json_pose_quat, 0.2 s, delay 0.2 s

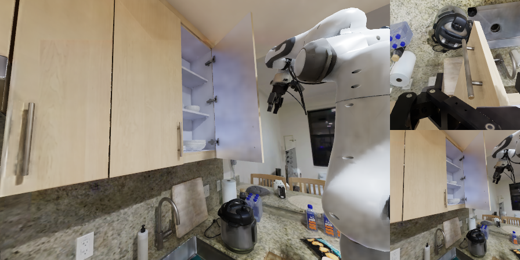R 295 -433 879, 35 0 -94, 3 100 1, 88. Camera 30 449 709, 73 -68 10, -68 -73 -3
{"arm": {"position": [0.295, -0.433, 0.879], "rotation": [0.177, 0.016, 0.984, 0.002], "gripper": 0.088}}

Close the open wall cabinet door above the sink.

{"arm": {"position": [0.329, -0.480, 0.876], "rotation": [0.315, -0.011, 0.949, 0.010]}}
